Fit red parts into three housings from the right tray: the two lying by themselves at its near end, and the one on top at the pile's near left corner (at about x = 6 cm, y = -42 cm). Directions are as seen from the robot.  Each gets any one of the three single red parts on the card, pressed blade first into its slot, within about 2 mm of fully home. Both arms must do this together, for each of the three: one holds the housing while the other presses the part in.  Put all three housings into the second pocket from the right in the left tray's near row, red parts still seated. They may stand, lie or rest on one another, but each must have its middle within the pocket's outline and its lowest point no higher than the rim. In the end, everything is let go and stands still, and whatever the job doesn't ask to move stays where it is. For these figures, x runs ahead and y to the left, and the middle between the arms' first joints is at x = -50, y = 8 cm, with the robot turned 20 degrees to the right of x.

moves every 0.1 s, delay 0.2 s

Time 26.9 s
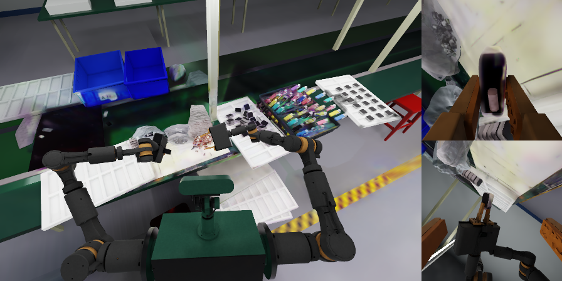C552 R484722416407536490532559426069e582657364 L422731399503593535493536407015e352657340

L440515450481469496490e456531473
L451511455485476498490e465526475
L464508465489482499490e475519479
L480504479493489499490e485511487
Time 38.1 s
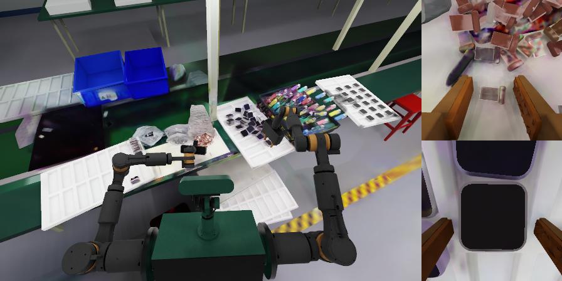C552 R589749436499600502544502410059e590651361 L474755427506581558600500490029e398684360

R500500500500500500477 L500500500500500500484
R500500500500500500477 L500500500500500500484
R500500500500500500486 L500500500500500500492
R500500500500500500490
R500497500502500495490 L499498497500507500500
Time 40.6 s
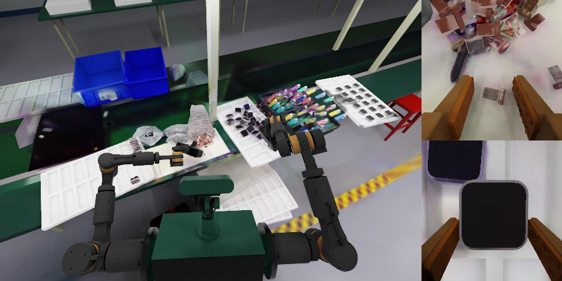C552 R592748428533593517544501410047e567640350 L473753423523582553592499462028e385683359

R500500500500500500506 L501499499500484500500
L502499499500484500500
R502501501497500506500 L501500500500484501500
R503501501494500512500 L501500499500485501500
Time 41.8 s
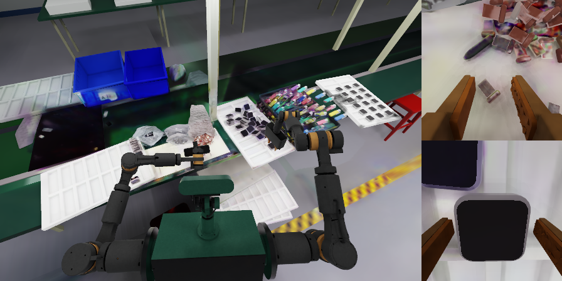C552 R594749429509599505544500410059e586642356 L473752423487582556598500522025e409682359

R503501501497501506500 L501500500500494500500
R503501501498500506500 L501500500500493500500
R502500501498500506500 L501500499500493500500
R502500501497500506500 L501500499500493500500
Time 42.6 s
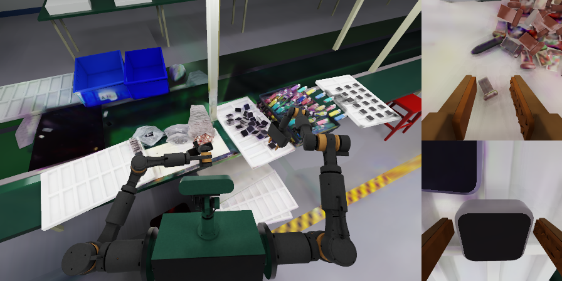C552 R595749430492600495544500410059e597649360 L473752423474582552590500544024e421683356

L503501497500484500500
L502501497501484500500
L502500498501483500500
L503500498500491500500
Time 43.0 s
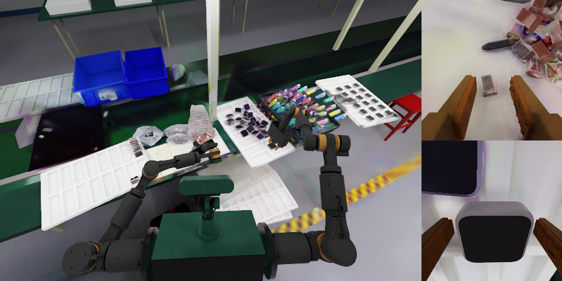C552 R595749430491600495544500410059e598650361 L473752422462581544575500566024e434687351

L503500498
hold
hold
hold
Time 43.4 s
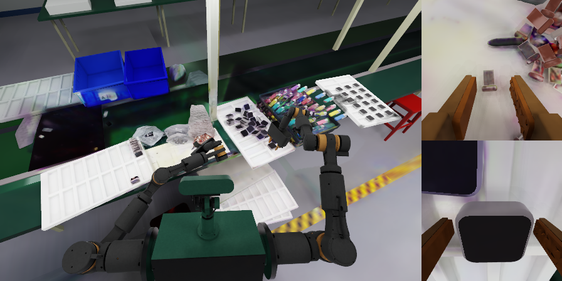C552 R595749430491600495544500410059e598650361 L474752421457581539567499574024e443690346

hold
L499501499
L498502499
L499502500
L500502500
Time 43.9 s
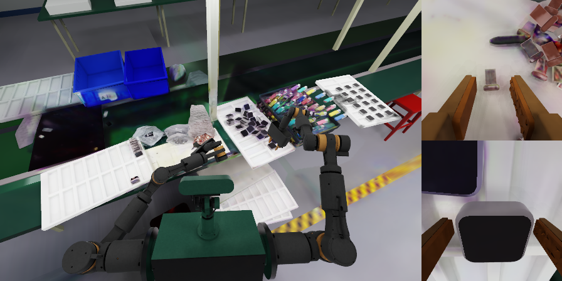C552 R595749430491600495544500410059e598650361 L473753421457582539567500574024e443690347

L500502500
L500502500
L500502500
L500503500
L500503500
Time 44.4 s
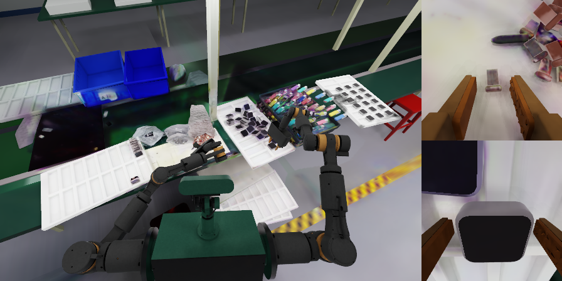C552 R595749430491600495544500410059e598650361 L473753421457582539567500574024e442691347

L500502499
L500502499
L500502500
L500502500
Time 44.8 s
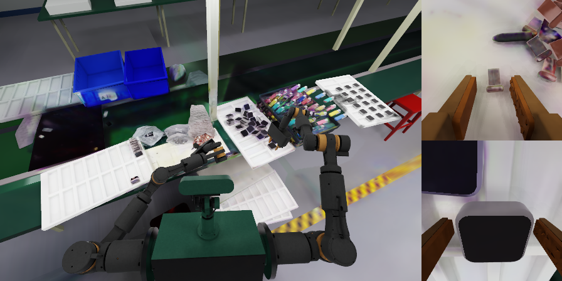C552 R595749430491600495544500410059e598650361 L473754421457581539567500575024e442691347

L500503500
hold
hold
hold
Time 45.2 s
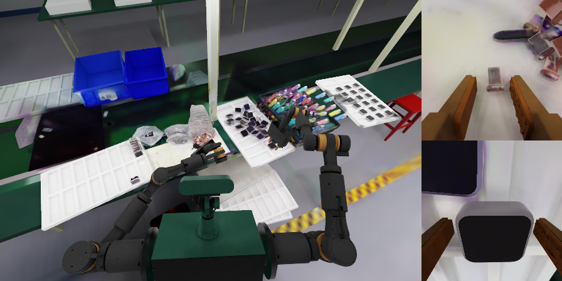C552 R595749430491600495544500410059e598650361 L473755420456581539567500574024e442691347

hold
R500500500500500500478 L500500500500500500477
R500499500500500500478 L500500500500500500477
R500500500500500500486 L500500500500500500486
R500500500500500500490 L500500500500500500489
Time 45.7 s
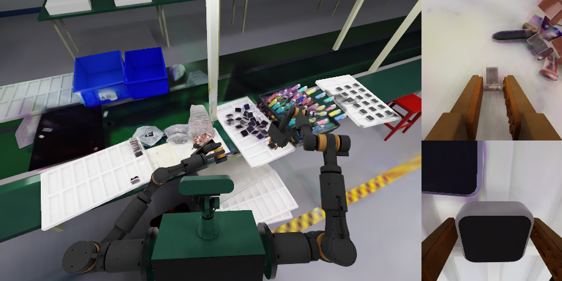C552 R595749430491600495544500410049e598650361 L473755421456581539567500574013e442692347

R500496500500500500490 L500496500500500500489
R500493500500500500490 L500492500500500500489
R500493500 L500491500
R500491500 L500490500500502500490
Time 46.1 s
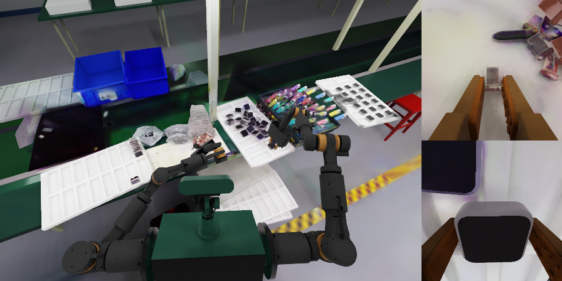C552 R595749429491599495544499410047e598649360 L473755421457581539567500574012e442691347

R500491500 L501490499500509502490
R500491500 L501489499500515504490
R499492499500501500490 L500489498501516504490
R498492499500502500490 L500489498501517504490
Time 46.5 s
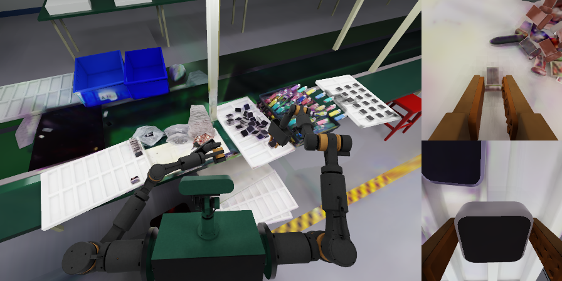C552 R595745430491599495545500411047e598648360 L473751420459581542573502568012e437687350

R497492498500503500490 L500489499500516504490
R496491497500504500490 L501489498501516505490
R496491497500504500490 L501489498501516505490
R496492497500504500490 L501490497500517504490
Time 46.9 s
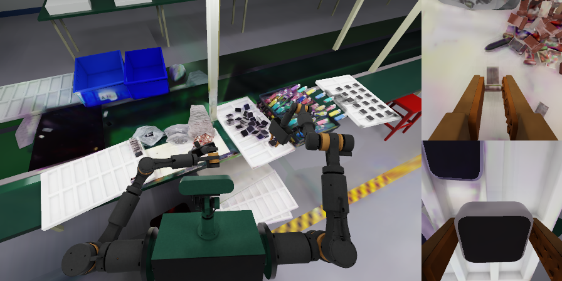C552 R594741429490599495541500409047e598645358 L474747419465578552588507548012e427681354

R495492497500504500490 L501490497500517504490
R495491496499504499490 L501490497501516505490
R496491496499504499490 L501490498501516504490
R496492497500504500490 L501490498500516504490
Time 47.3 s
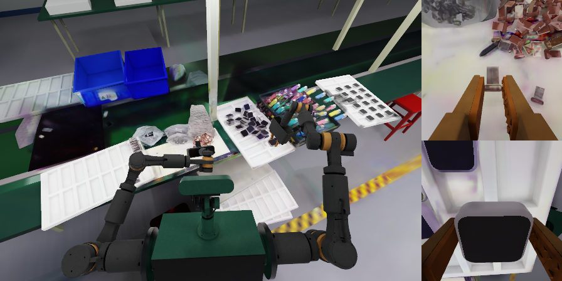C552 R593738427490599496535499406047e597642356 L475743418475576560596513524012e419676356

R496492497500504500490 L500489498501516504490
R496492497500504500490 L500490498501516504490
R495491497500504500490 L501490497500516505490
R496491496499504500490 L501489498501516505490
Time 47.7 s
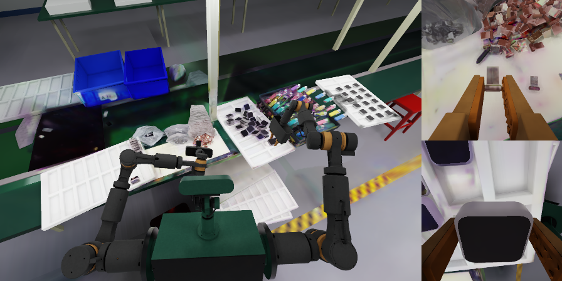C552 R591734426490599496529499404047e595639355 L476739416486574566598520499012e411672357

R496492496499504500490 L501489498501516504490
R496492497500504499490 L500490498500516504490
R495491497500504499490 L500490498501516504490
R495491497500503500490 L501490497501516504490
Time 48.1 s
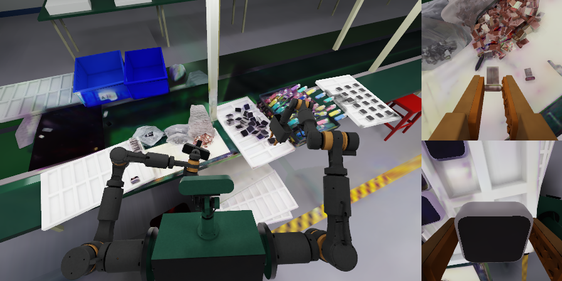C552 R589730424490599495523498403047e594637353 L477735415498574568593526474012e402668357

R496492497500504500490 L501490497500516504490
R496492497499504500490 L500490498501516504490
R496491496499504500490 L500489498501516504490
R496491497500504500490 L500490498500516505490
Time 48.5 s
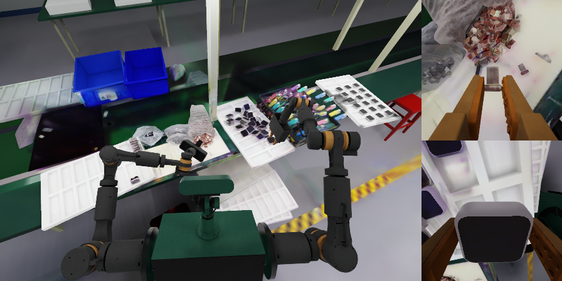C552 R587727423490599495517497402047e592634351 L477731414511574567581532451012e394666357

R495491497500504500490 L501490498501516505490
R496492496500504500490 L501490497501516504490
R496492496500504499490 L501490497500516504490
R495491497499504499490 L501489498501515504490
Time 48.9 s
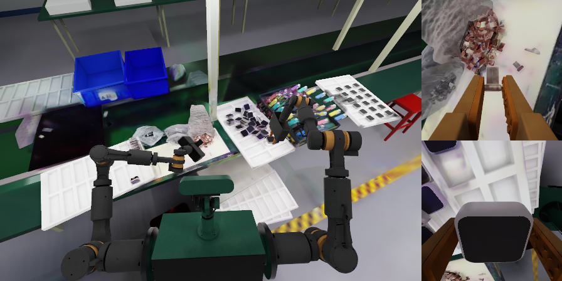C552 R585723421490599496511497401047e591632349 L478727413522574563563538433012e387663356

R495491497499504500490 L501489498501515504490
R496492497500504500490 L501490497501516504490
R498495498 L500494499500509502490
L499498501
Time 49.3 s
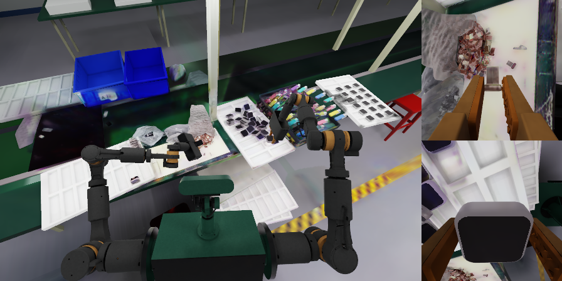C552 R583719419490599495504496400047e589630347 L479723410534577555539542418012e381661354

hold
hold
hold
R491501503502498501490e497500500
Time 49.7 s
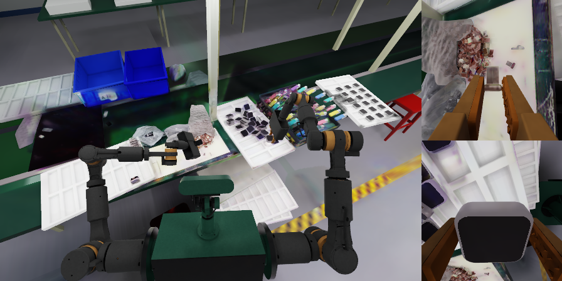C552 R583719419490599496504496400047e588629347 L479722411534577554538542417012e380661354

R465505512506494502490e487500500
R432508520510489503490e474501499
R403509521514485505490e464501497
R385510514516483507490e459501494
R374510503515483508490e457503492
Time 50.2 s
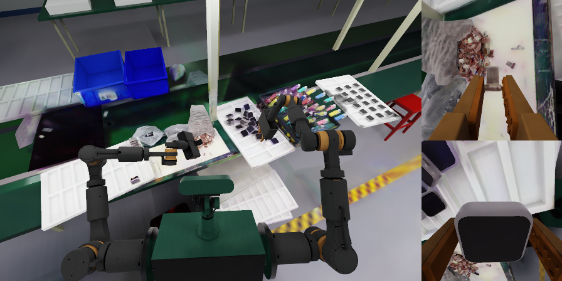C552 R563720425486599507515509402047e581629346 L479722411534577554538542417012e380661354

R377508492513485509490e459504491
R390507484511487509490e464504490
R416505481508490506490e472503491
R450503485504494504490e484502494
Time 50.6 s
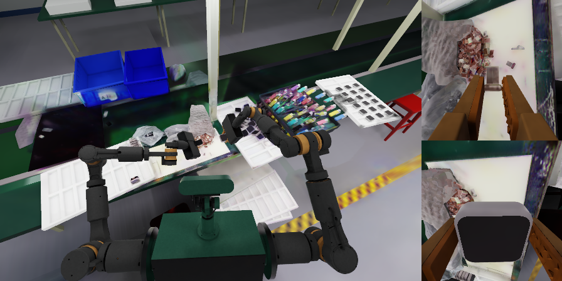C552 R512724425470593523534533412047e565630342 L479722411534577554537542417012e380661354

R481502493501498502490e494501497
R498500498
R499500500
R500500500
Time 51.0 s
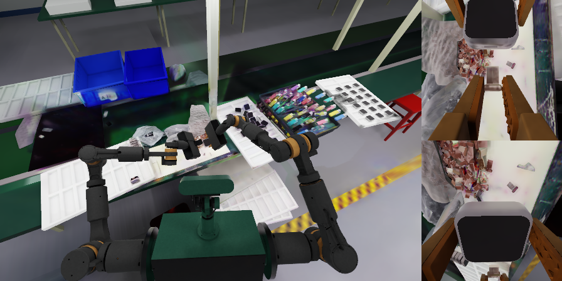C552 R492725418463589525539539417047e558631339 L479722411534577554537542417012e380661354

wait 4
L503500502e505499500
L510501505499499502490e515498501
L511502505e518498502
L507501502e509499501
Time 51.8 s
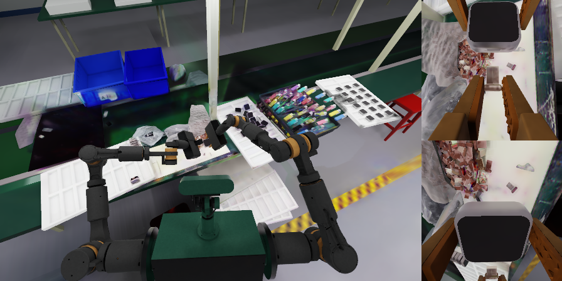C552 R492725418463590525539539417047e558631339 L481722411534577554538542417012e381661354

hold
hold
hold
hold
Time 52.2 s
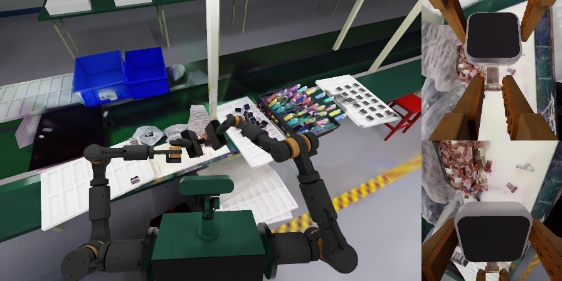C552 R492725418463590525539539417047e558631339 L483722413533578554538541417012e385660354

L500501500
L500502501
L501502501
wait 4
L500501500
L500502500
L501502500
L502501501
L502500501
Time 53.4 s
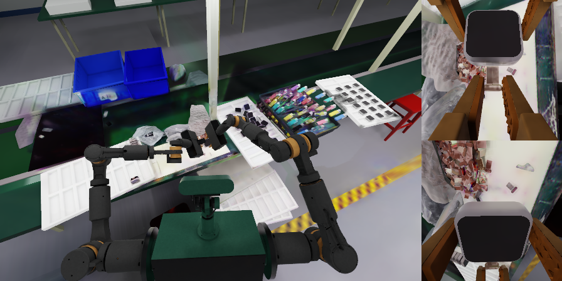C552 R492725418463590525539539417047e558631339 L483723413532578554537542417012e385660354

L502500501
L502500501
hold
hold
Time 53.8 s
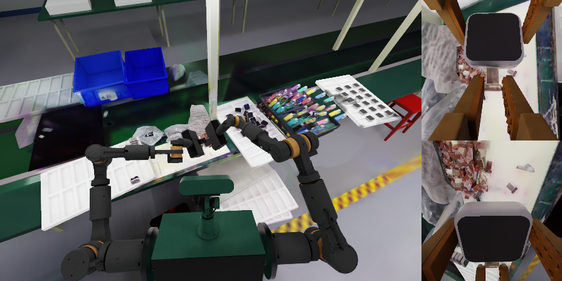C552 R492725418463590525539539417047e558631339 L484723413532578554538542417013e386661355

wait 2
L501501500
L502501501
L502500501
L502500501
L502501501
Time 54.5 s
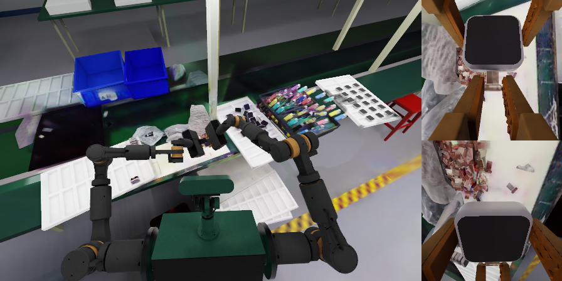C552 R492725418463590525539539417047e558631339 L484723414532578554538542417013e386661355

L502501501
L502500501
L503500501
L502500500
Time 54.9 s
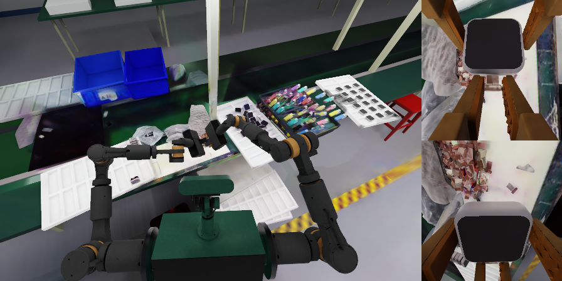C552 R492725418463590525539539417047e558631339 L485723414533578554538542417013e387661355

hold
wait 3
L499500499500500501515
L497499499499499502515
R499502501498496506490 L497500499496493496509
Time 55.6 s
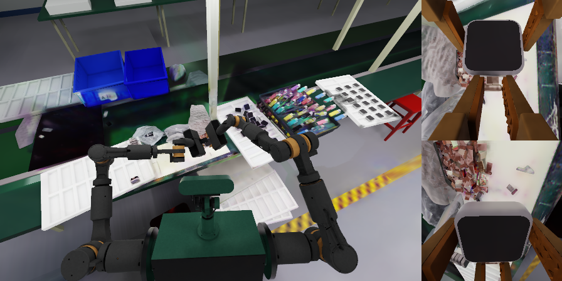C552 R493726419464590525539539417047e559632341 L486723414532578554538542417017e388661355

R498504502495493513490 L498499500495488490500
R498505501493494515490 L497499499494487489500
R498506502494494514490 L495499496493487489500
R497505502494493515490 L495498497494487489500
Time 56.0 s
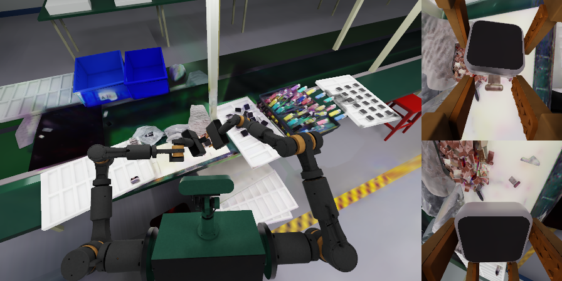C552 R492726419452586518540540418047e566634346 L485723414533578553551533421027e387662355

R498505501494493515490 L496497497494488489500
R498505502493494515490 L497497497493488489480
R497506501493494514490 L498497498493487489480
R497506500494493514490 L500499499494487489488
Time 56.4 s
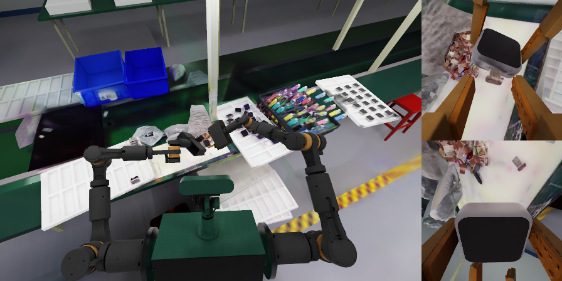C552 R490728419433574503540540418047e578644357 L483722413536577553570515430022e382664355

R497504501494493515490 L501500500494487489500
R497505501494493515490 L502502502493487489500
R496505501494493514490 L504504503493487489500
R498504501496497508490 L504506503497493494500
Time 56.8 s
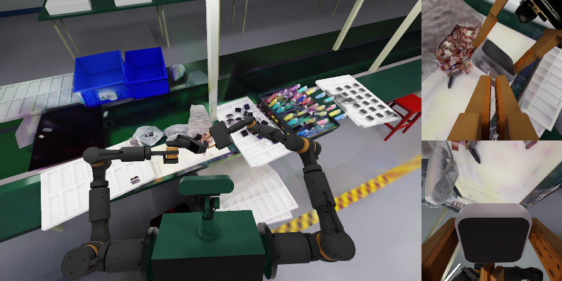C552 R488730419419557488541541418047e584658365 L484722412539575553584495446003e380667356

R499503501 L503507504
L503506503
L503506503
L499499499496495497538
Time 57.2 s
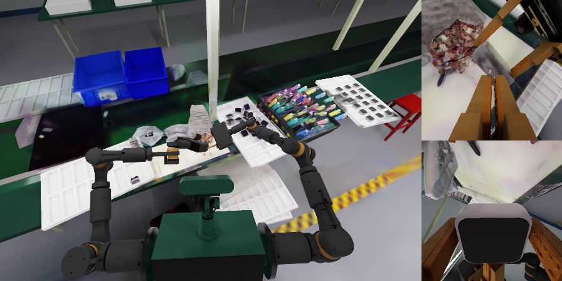C552 R489731420414548483539540417047e585669368 L485724414540574554588486454002e380670356

L496494495493489493538
L497494497496492494529
R499495498 L499495498495492494517
R498491497 L499494499493487492506
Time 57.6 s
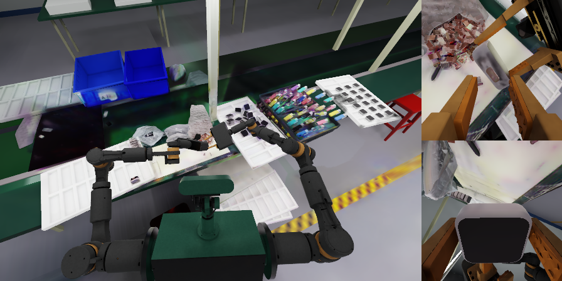C552 R489731420414548483539540417047e585668368 L485723413541574554590477464034e381671357

R498489497 L500494500493486491500
R497489497 L501495500492487490500
R497489497 L500494500492487490500
R497490497 L500494500492487491500
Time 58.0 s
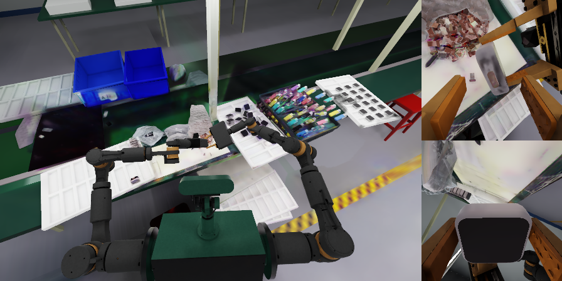C552 R488727418414548482540541418047e585666367 L485721413540574554591463483040e380672357

R498490497 L500494500492487491500
R498490497 L500494500493486491500
R499493498 L500496500496492495467
R499498500 L501498499499499499467
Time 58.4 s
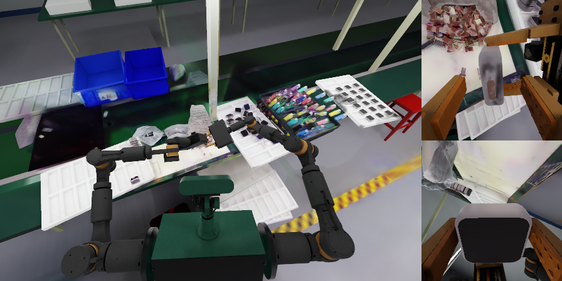C552 R486723417414548482540541418047e585662366 L485718413540574554585448507040e381673357

L500499500500500500477
L500500500500500500488
L500500499500500500493
L500500499500500500493
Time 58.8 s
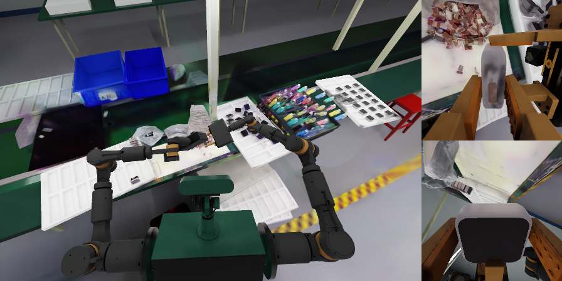C552 R486722416414548482540541418047e585661366 L485717413540574554583446512015e381673357

L500500500500500500493
R501499500500500500523
R502498500500500500523
R506496501500500500515
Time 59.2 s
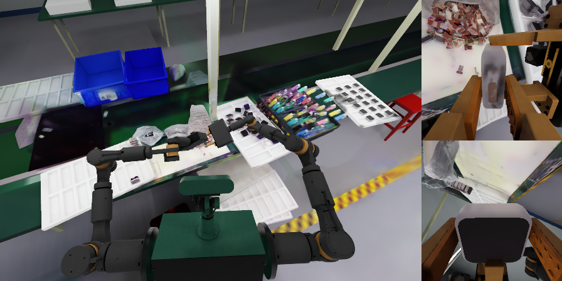C552 R486722416414548482540541418050e585661366 L485717413540574554583446512015e381673357

R510494502
R507496501
R502499500
hold
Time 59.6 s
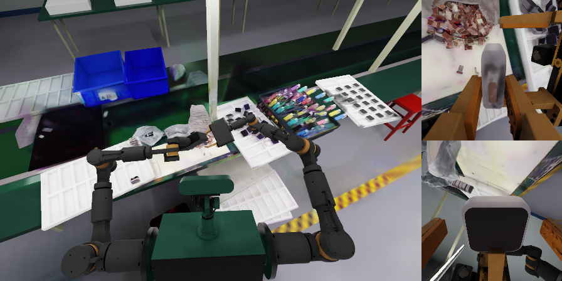C552 R488720417414547482539541418069e586660366 L485717413540574554583446512015e381673357

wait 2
L494502501499498501490e498497499
L479508503496493502490e492488497
L459514505492486503490e485477493
L438517507489479504490e479468488
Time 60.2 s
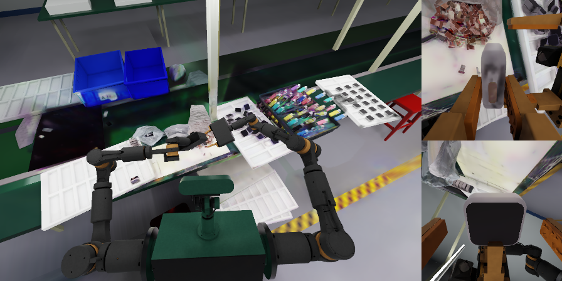C552 R488720417414547482539541418069e586660366 L481720413537576553583447518015e379669356

L419518506487472505490e474461483
L403516501485465504490e471458477
L394513492484458501490e468457472
L392509483484454499490e467459467
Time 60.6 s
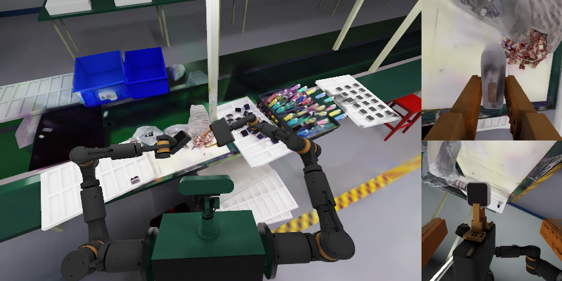C552 R488720417414547482539541418069e586660366 L453728414515587547572458554015e371658350

L396503471484452497490e466463464
L411500463485453495490e467469463
L426499457486455493490e470474463
L444498457488460492490e472480465
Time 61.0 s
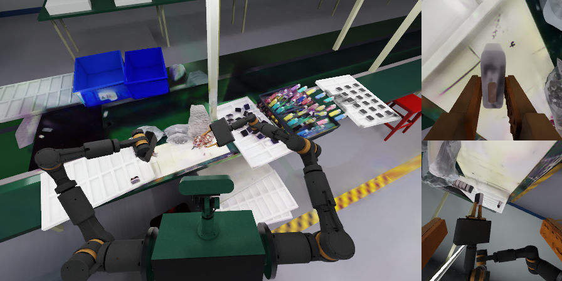C552 R488720417414547482539541418069e586660366 L409732401493597525515477596015e358642336

L462498461490467492490e477486471
L476498469492475494490e483492478
L488499483495486497490e491496488
L496499495499495499490e497498496
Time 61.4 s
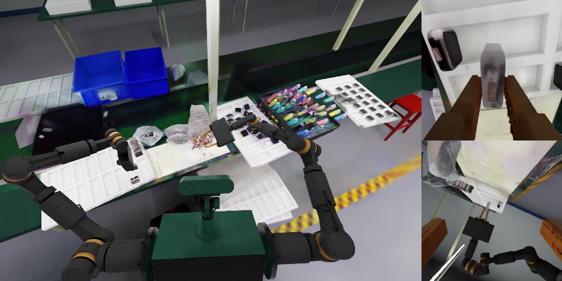C552 R488720417414547482539541418069e586660366 L388733382497600503458496591015e347634323

hold
hold
hold
hold
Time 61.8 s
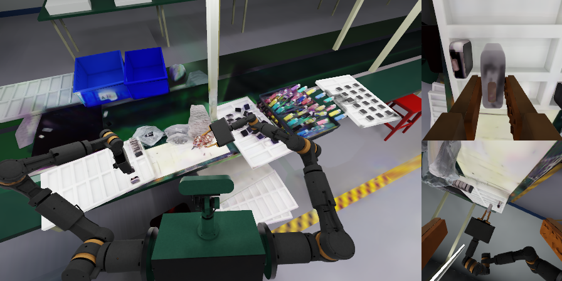C552 R488720417414547482539541418069e586659366 L386732379499600500451499587015e345633320

R504500501498505498489 L500505500
R509500502496509495489 L499509500501500500490
R511499503495510495495 L499510500e510489499
R511499502495511495500 L500510499e516485500
R511500502495511495500 L499509500
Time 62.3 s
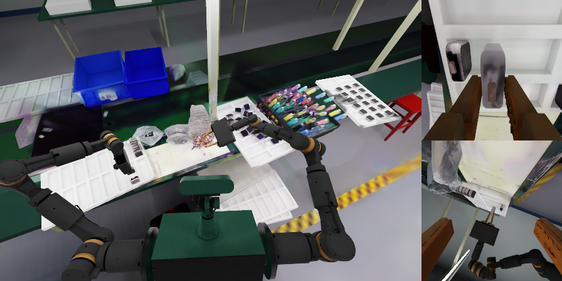C552 R490720417415551487534536413059e588654364 L385735379499600501450499587015e346633320

R510499501494511495500 L500509500
R510499502495511495500 L500509500e515490502
R511500502495511495500 L500510500e520487502
R511500502495511495500 L497510499
